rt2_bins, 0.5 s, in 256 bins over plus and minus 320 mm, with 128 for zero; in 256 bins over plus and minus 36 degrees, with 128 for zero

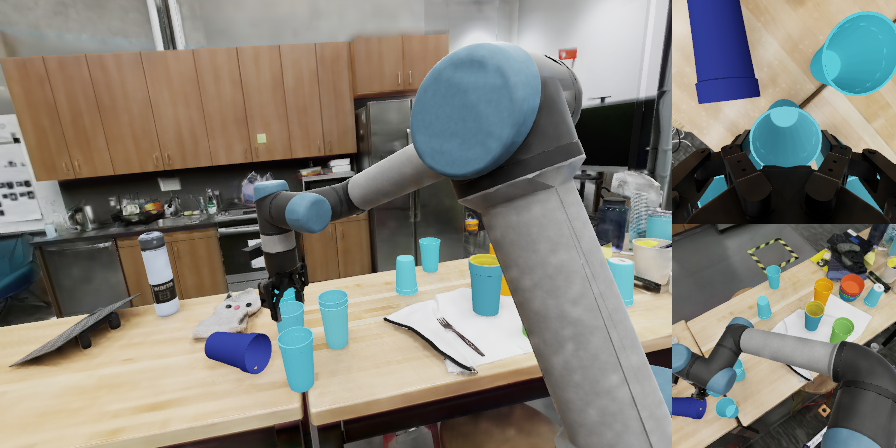R 502 400 123, 1 0 -100, 64 -77 1, 71. Camera -211 438 495, 94 -23 -24, -26 -96 -10

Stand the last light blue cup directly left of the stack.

0 128 128 129 128 128 128 1
